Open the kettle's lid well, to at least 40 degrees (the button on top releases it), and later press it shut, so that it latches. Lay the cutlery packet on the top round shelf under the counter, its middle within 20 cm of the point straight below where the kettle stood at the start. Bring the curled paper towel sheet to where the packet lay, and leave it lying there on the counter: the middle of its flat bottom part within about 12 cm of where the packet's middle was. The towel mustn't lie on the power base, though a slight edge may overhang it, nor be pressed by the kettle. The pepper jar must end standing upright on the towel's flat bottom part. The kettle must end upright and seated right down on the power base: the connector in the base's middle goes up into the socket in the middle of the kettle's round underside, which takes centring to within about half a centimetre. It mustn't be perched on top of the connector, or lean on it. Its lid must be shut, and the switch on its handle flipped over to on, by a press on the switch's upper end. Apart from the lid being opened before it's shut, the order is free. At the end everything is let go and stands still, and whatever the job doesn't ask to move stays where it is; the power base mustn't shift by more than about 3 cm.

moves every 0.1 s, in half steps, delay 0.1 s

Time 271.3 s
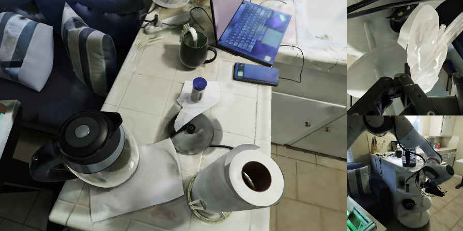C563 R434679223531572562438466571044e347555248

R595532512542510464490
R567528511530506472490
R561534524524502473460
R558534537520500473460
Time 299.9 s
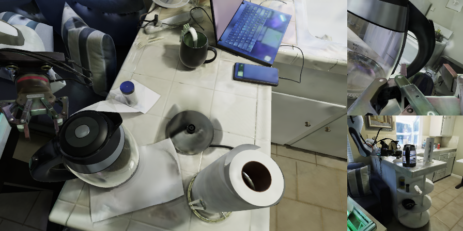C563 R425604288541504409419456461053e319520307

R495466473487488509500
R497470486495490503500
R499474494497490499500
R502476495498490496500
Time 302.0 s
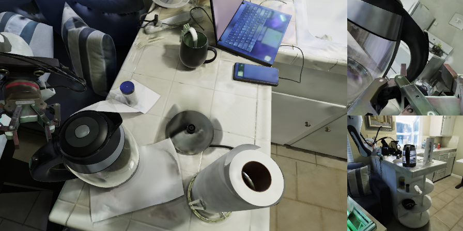C563 R425599281547500412425448460053e314517302

R537500437
R533500448
R530500459
R528500464
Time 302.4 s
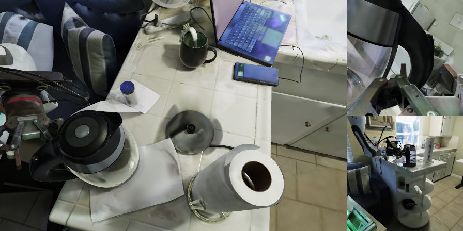C563 R430599271547500412425447460053e315517300

R524494478
R519490490
R513490500
R510492501
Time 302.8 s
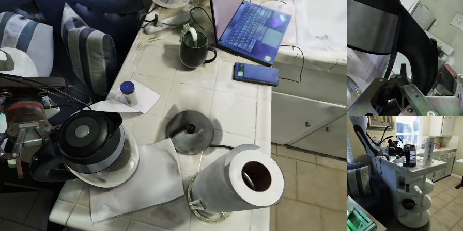C563 R432599267547500412425448460053e316518299

R507496501
R505498502
R505498502502498499460
R505498502502498499460
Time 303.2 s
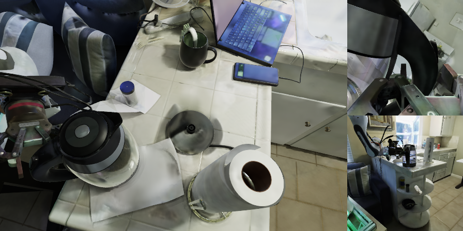C563 R433598267547500412424448460052e316518299

R504496500500500500460
R504496498500500500460
R501494497499502498462
R501494497499502498462
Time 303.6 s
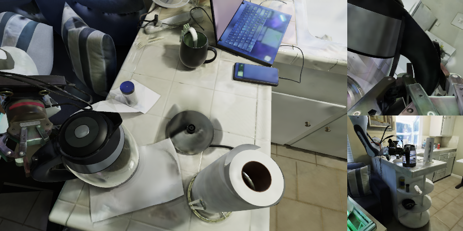C563 R433598268548500412425448459038e316518299

R501494497499502498462
R501494497
R501494497
R501494497
R501494497
R500478500
R500460500
R498432501
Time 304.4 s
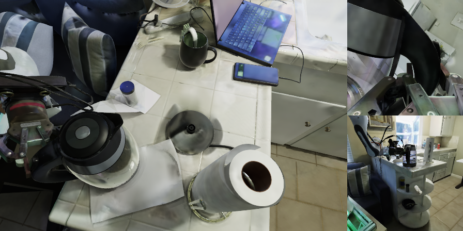C563 R433598267547500412425448460038e316518299

R498408501
R495386503
R491372505503498494490
R488392504505498493490
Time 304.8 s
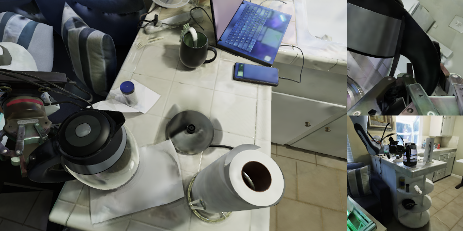C563 R435592267547499412426446461038e314517298

R486418503505498493490
R483446502503500494490
R486462503
R487470505
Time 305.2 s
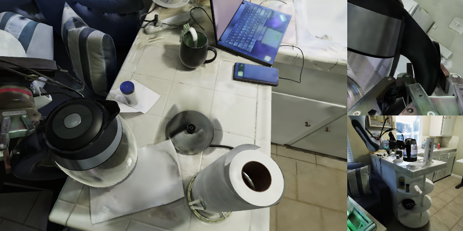C563 R435584267547500412425447460038e309515296

R487470505
R487470505
R487472505
R488480504
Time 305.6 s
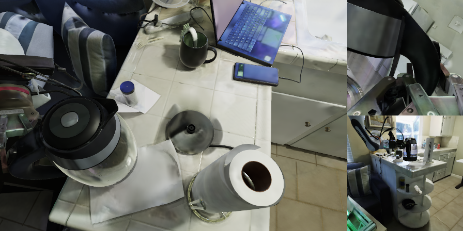C563 R434582267547500412425448460038e308515295

R490490503
R494500501
R497504499
R501506497
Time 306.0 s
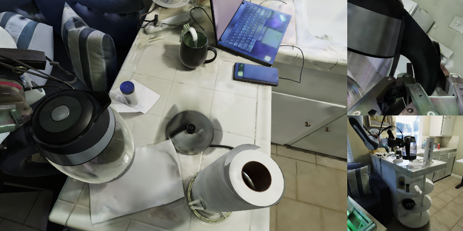C563 R433580268548500412424449459038e305514294

R504502498
R505500497
R506500499
R507500501
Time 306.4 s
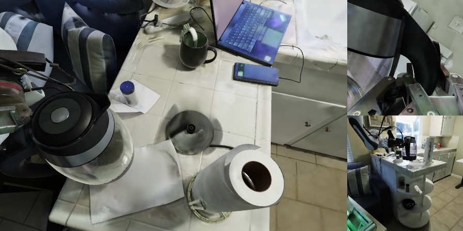C563 R432580267547500412424449460038e305514294

R508500502
R508500502
R508500502
R507500501
R507498501
R504498500
